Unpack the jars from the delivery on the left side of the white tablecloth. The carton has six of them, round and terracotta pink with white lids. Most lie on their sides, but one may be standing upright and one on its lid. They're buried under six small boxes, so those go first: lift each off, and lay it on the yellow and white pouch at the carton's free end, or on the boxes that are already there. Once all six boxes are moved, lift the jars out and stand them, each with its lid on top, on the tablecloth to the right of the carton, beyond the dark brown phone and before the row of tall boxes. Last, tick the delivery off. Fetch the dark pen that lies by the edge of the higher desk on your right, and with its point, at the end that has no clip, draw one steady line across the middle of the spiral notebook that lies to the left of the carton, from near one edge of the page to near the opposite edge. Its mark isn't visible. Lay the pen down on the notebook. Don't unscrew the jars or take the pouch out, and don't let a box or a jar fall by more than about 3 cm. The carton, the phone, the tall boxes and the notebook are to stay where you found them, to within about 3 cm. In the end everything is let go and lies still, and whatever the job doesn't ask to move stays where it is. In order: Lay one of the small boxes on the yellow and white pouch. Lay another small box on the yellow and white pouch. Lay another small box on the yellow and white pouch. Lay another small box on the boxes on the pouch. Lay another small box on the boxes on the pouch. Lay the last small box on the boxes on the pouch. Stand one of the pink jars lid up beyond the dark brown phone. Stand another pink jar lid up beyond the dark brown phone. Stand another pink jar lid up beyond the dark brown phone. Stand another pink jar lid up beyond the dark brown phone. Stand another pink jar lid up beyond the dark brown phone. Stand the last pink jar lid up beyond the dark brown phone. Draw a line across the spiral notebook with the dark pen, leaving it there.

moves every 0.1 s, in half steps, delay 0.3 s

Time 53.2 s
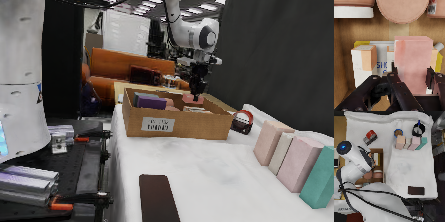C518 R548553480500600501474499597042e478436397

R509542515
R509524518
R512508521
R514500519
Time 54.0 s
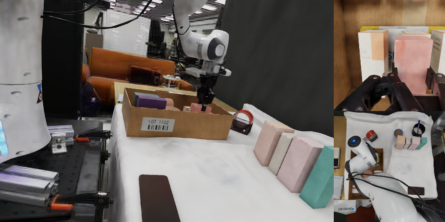C518 R556562477498600500474499597042e484445397

R505506501
R505502497
R501500495
R501498495
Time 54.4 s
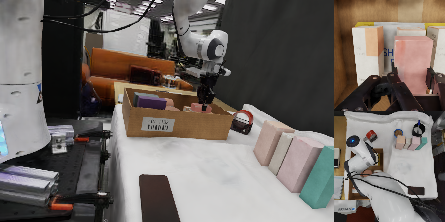C518 R557562479499600501474499596042e484446399

R500498496
R498500497
hold
hold
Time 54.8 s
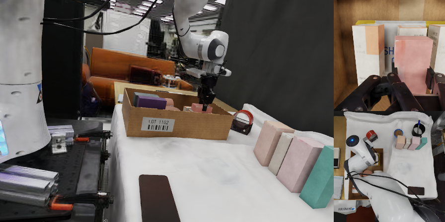C518 R558562479499600500474500596042e484447399

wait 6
R497498499500500500516
R497498499500500500516
R497498499500500500516
R497498499500500500510
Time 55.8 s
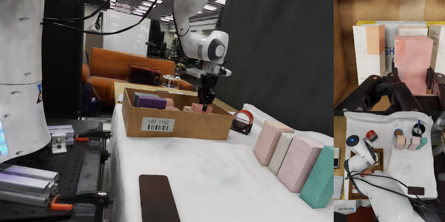C518 R558563479499600500474500597042e484447399

hold
hold
hold
hold
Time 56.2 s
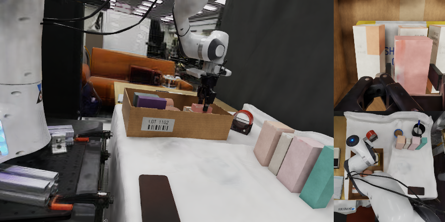C518 R558563479499600500474500597058e484447399

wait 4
R490470495
R482442490
R441426480500500500520
R402418470500500500520
R360430461500502500518
R333444456500504500509
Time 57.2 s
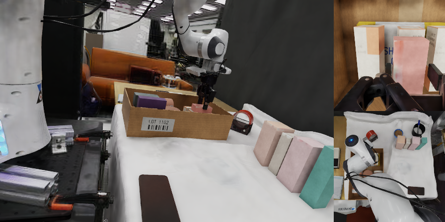C518 R557559479499600500473500596059e483444398

R320456450
R316462448
R321462447503506498500
R324460450503506498500
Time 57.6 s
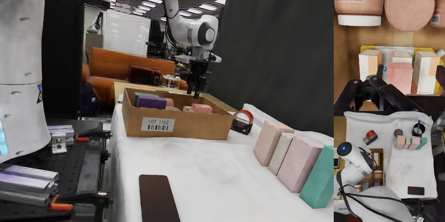C518 R542550477499600499471500596078e476431394

R328458452505506497500
R333456456505506497500
R373476467505506497500
R413498476505506497500
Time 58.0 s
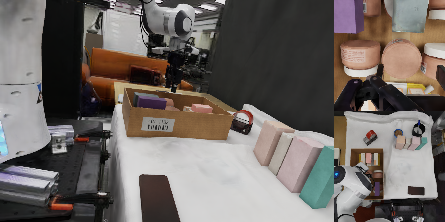C518 R511546470498600498471502596078e461415387

R459504490506506499500
R489506502506506499500
R505500511507506500500
R509494518506506499500
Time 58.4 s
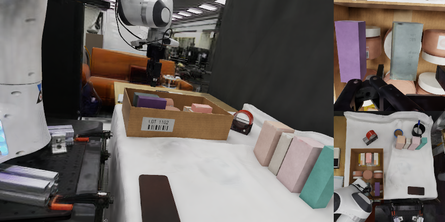C518 R491544464499600497470503595078e450407382

R511492519506506499500
R511492519506506499500
R509492515504506500500
R507494512
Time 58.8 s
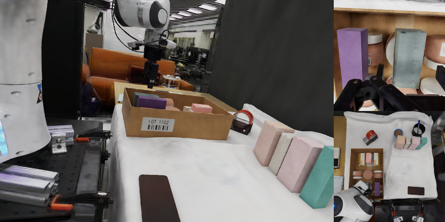C518 R489545463499600497470503595078e449407381

R505494509
R504496507
hold
hold
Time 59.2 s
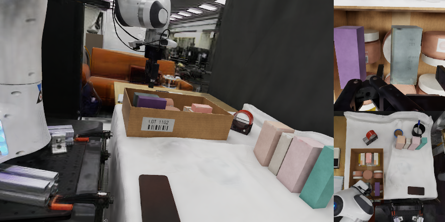C518 R490544464500600499473501596078e449407381

hold
R499504498
R499504498
R499504498
R499504498
R499504498
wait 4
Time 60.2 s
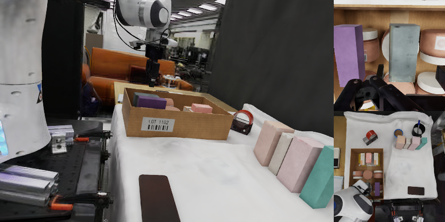C518 R490544465500600500473500596078e449407381

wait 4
R501516502
R501534502
R500552500
R501564502
R501566502
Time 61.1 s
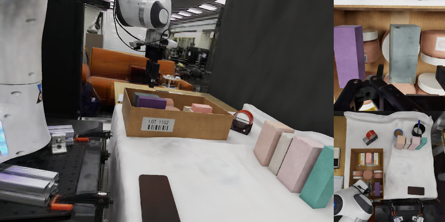C518 R490545465499600499473501596078e450407382

R500564500
R498544501
R499524503504498495500
R500508504504498495500
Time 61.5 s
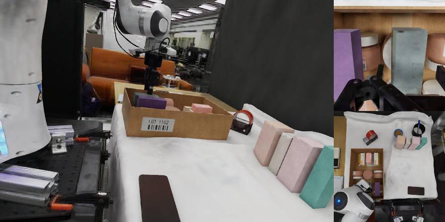C518 R490553464497600498474501597078e453410385

R502498503503498493500
R502496503503498493500
R502498503503498493500
hold
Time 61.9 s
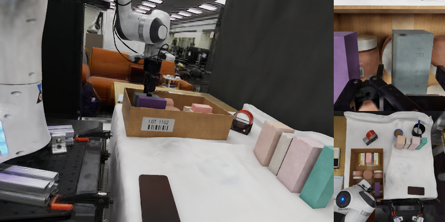C518 R490557464497600499474501597078e455412387

hold
R497498495
R499498494
R499496494
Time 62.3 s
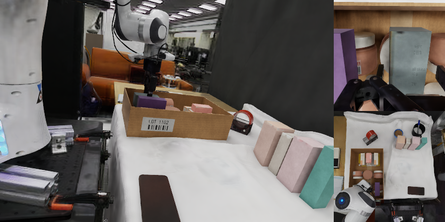C518 R490557465499600500474500596078e455412388

R500496496
R501494497
R499494498
R499496498
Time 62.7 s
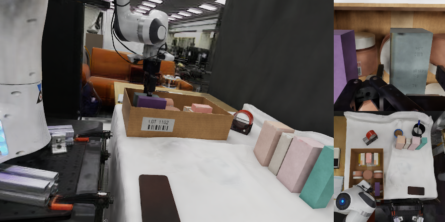C518 R490558465500600500473500596078e455412388

hold
hold
hold
hold
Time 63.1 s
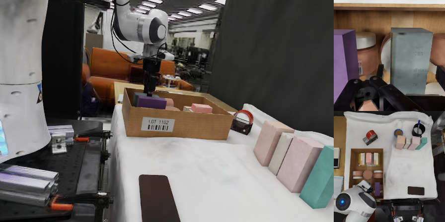C518 R490557464500600500473500596078e455412387

hold
R500500500500500500460
R500500500500500500460
R500500500500500500460
R500500500500500500460
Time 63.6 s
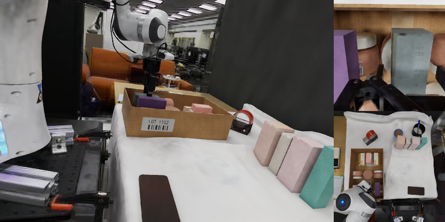C518 R490557464500600500473500596077e454412387

R500500500500500500460
R500500500500500500460
R500502500498500501460
R500502500498500501460
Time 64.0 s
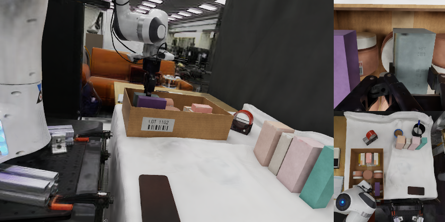C518 R490557464500600500473500596046e454412387

R500502500498500501460
hold
hold
hold
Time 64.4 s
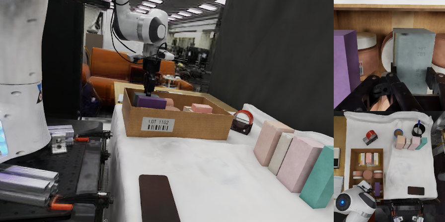C518 R490557464500600500473500596044e454411387

hold
R504480500
R509456499
R550448521
R590442544
R626450564
R647462577
R653480587504498507490
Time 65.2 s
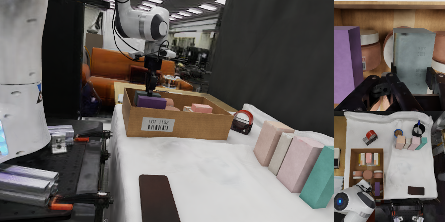C518 R493553464501600498474502597044e454411386

R656494595504498507490
R655500600504496507490
R657502604504496507490
R655500605504496507490
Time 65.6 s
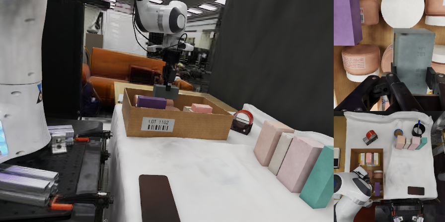C518 R513544472503600498475503597044e460415388

R658498606504496507490
R645518599505496509490
R632538591507496508490
R590572567507496508490
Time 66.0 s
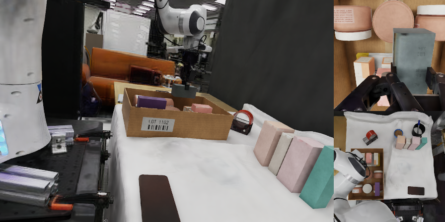C518 R532542482503600497475503597044e469425395

R554596547506496506490
R526592527506496506490
R512576512505496504490
R512542512508496502490
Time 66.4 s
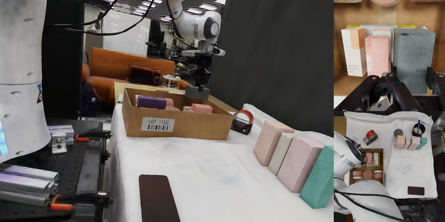C518 R550543492502600497475503597044e478442403

R512518512507496500490
R511506514507496500490
R510504513507496500490
R510504513507496500490
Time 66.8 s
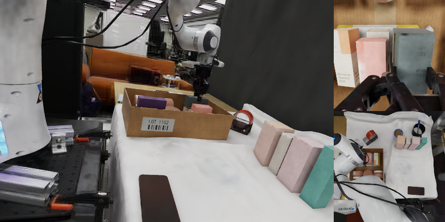C518 R552556492500600496475503597044e481452406

R507506512507496500490
R506506510505496501490
R504508507
R503506505
